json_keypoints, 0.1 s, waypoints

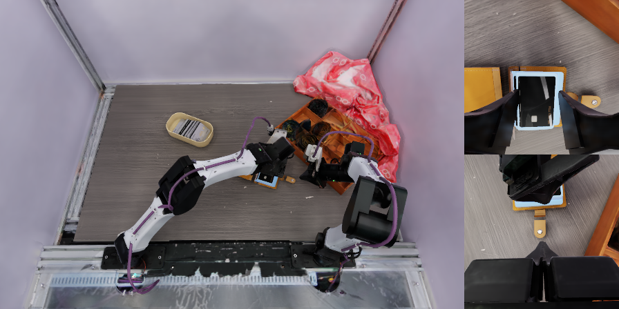R 258 -264 58, 32 78 -54, 92 -38 -1, 0. L 312 -158 25, 53 -24 -82, -34 -94 6, 59. Camera -158 -29 966, 49 1 -87, -1 -100 -2
{"right": {"points": [220.2, -357.8, 123.4, 249.1, -260.6, 58.5, 267.6, -268.3, 58.3]}, "left": {"points": [249.1, -129.4, 123.0, 298.9, -195.4, 27.4, 325.5, -120.8, 22.7]}}

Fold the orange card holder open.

{"right": {"points": [220.5, -358.0, 123.3, 249.2, -260.6, 58.6, 267.6, -268.3, 58.2]}, "left": {"points": [252.4, -114.4, 123.9, 298.9, -188.9, 33.5, 324.3, -117.8, 20.5]}}
